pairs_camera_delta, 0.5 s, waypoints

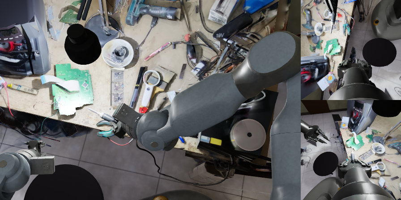R -121 65 1201, -46 -4 89, 51 -83 23, 18. L -343 159 1211, 0 -6 100, 1 100 6, 28. Camera 1318, 0 -28 -96

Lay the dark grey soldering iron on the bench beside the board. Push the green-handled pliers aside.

R: position x=-56 y=-26 z=+11 rotation rx=+0.6 ry=-8.7 rz=-13.6 grip=-18 | L: rotation rx=+0.0 ry=+0.0 rz=-0.1 grip=+1
